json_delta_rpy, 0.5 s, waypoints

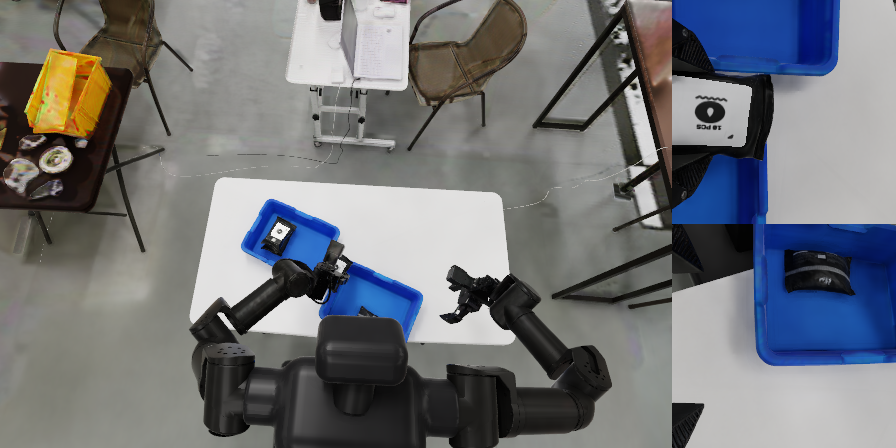R 308 -325 135, -2 41 -91, 92 -35 -18, 104. L 402 51 121, 40 -17 -90, -37 -93 1, 67. Camera 23 33 1507, 37 2 -93, 6 -100 1

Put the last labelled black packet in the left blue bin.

{"right": {"position": {"x": -17.6, "y": 54.4, "z": -7.5}, "rotation": {"roll": 0.1, "pitch": 0.1, "yaw": -0.1}}, "left": {"position": {"x": 100.2, "y": 115.7, "z": -9.1}, "rotation": {"roll": 0.9, "pitch": -0.6, "yaw": 0.8}, "grip": 0.43}}
